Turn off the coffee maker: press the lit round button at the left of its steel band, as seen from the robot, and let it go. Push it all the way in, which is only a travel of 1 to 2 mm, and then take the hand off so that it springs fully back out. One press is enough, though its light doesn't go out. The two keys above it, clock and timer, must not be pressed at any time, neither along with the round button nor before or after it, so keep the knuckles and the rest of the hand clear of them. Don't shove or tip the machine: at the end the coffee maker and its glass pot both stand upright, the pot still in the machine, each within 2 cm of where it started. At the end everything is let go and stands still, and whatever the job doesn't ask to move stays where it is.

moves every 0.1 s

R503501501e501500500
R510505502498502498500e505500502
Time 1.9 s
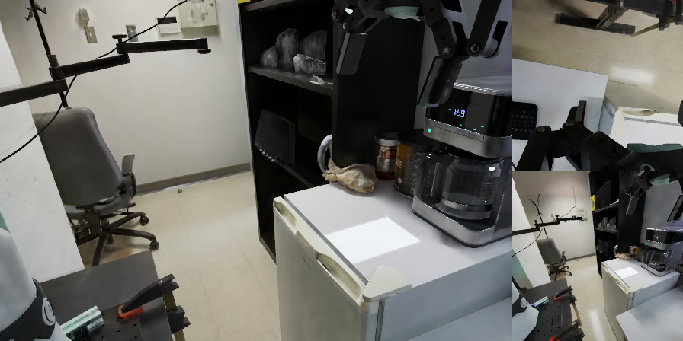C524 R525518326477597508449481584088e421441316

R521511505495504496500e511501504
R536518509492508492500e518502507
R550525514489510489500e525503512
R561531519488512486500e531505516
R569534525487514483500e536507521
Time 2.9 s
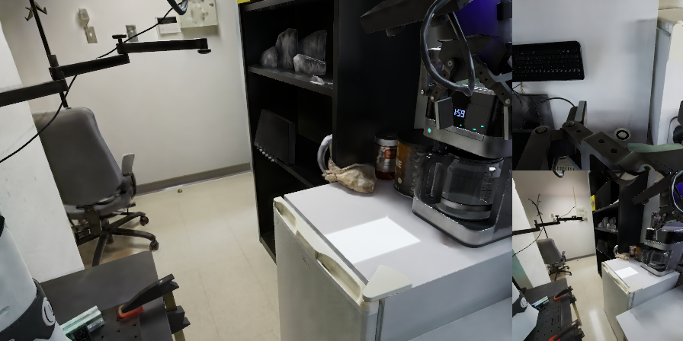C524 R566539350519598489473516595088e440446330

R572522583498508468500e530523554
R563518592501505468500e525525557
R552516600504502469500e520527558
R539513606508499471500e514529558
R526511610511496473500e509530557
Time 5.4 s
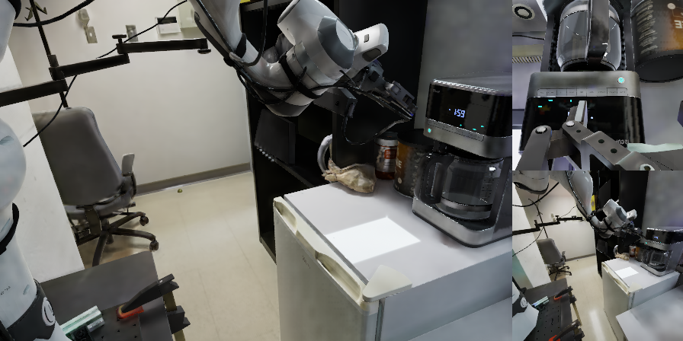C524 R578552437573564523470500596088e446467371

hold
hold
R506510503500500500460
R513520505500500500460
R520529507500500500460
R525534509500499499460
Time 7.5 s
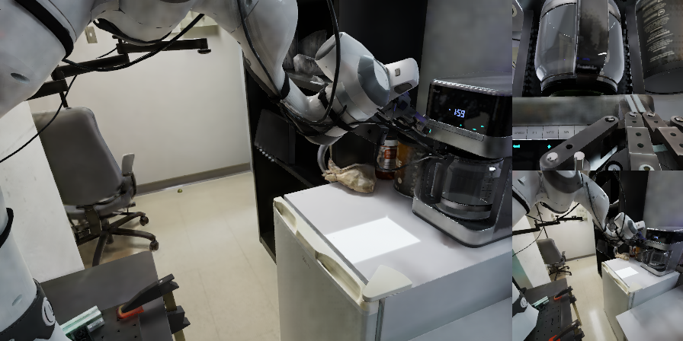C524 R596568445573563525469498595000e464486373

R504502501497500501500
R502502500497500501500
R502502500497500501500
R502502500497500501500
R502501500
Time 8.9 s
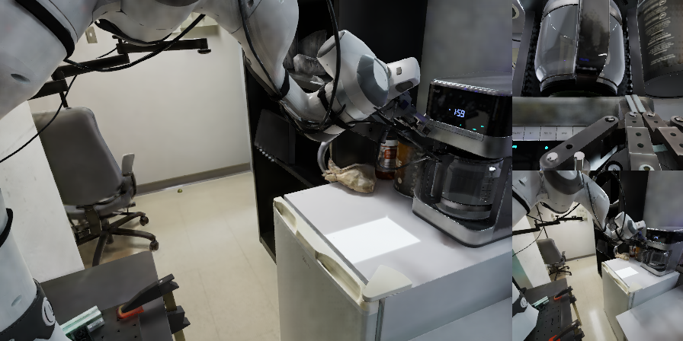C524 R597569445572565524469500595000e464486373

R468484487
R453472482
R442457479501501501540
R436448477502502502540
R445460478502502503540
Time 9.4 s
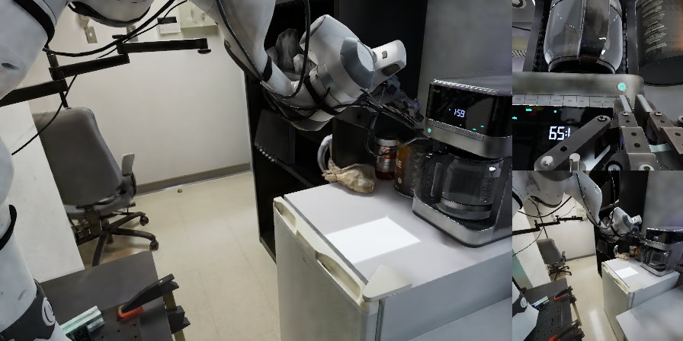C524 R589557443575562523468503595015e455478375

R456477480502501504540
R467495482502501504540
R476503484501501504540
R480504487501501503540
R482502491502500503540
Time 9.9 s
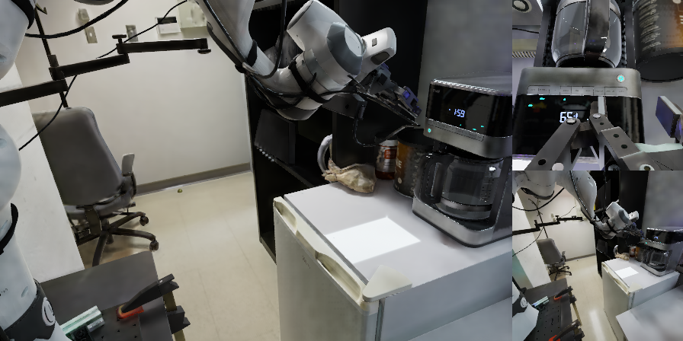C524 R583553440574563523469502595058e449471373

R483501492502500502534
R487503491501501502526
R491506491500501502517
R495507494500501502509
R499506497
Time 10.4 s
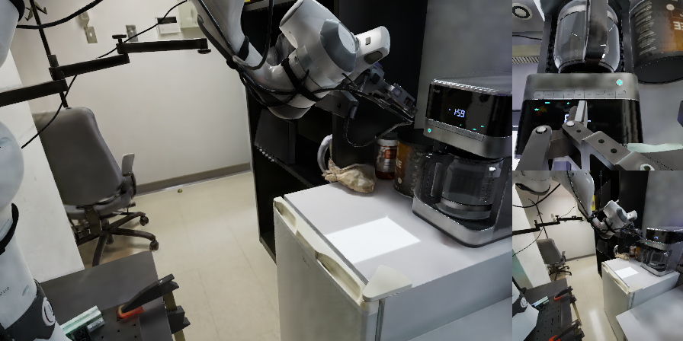C524 R578553438573565523469500595088e447467371

R502503500
R503501502
R503500503
R503500503
R503500503
R503500503
R503500502
R504500502
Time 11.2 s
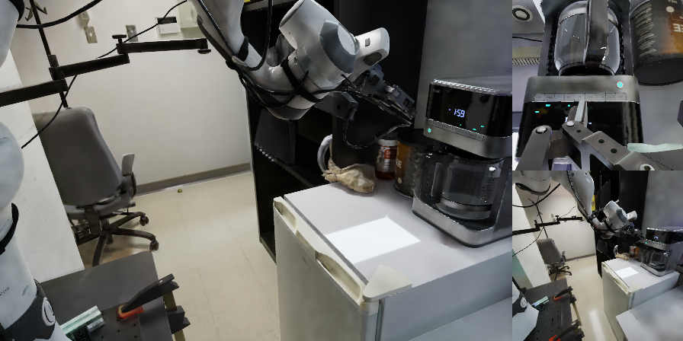C524 R578554438572565524469500595088e447467371

R504501501
R503501501
R502502500
R502502500
R501502500
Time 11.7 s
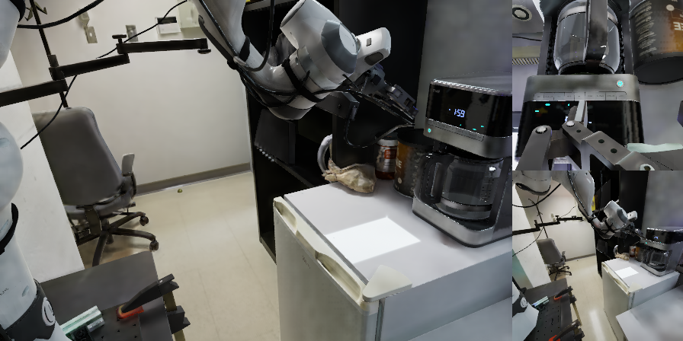C524 R579554438573565524470499595088e447467371

hold
hold
hold
hold
hold
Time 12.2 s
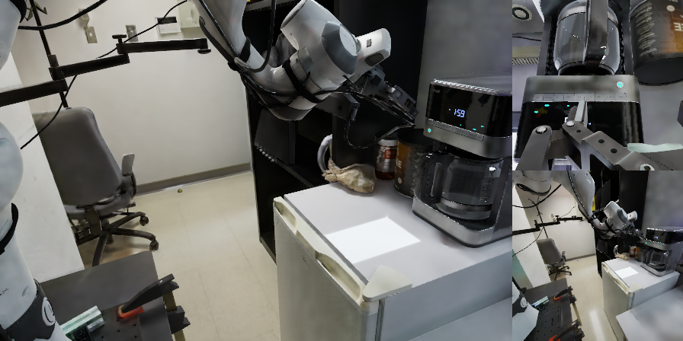C524 R579554438573565524469500595088e447468371

hold
hold
hold
hold
hold
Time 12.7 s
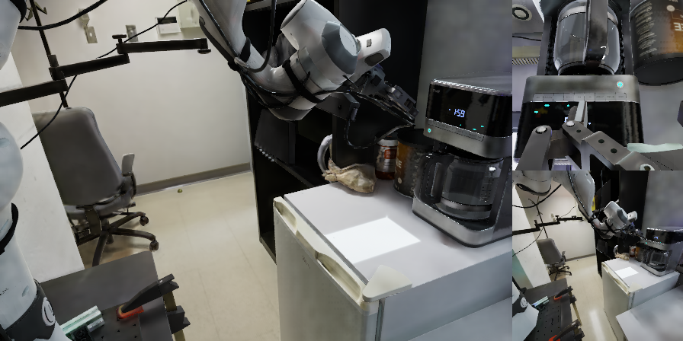C524 R579554438573565524469500595088e447468371

hold
hold
hold
hold
hold
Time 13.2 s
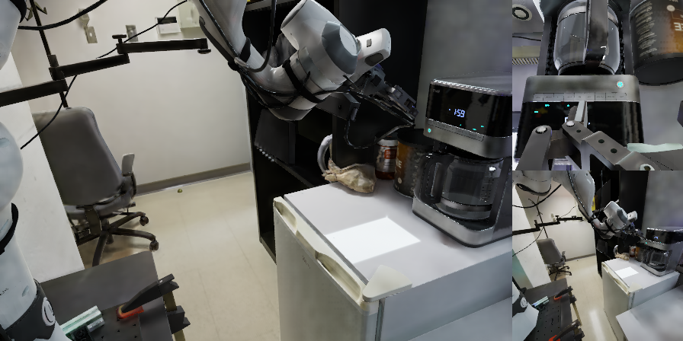C524 R579554438573565524469500595088e447468371

done
